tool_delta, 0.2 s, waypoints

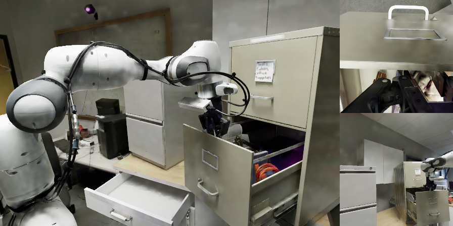R 157 272 679, 13 99 6, -51 2 86, 31. Camera 674, -1 23 97, 100 4 0

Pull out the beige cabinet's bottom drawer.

R526504496498500502501
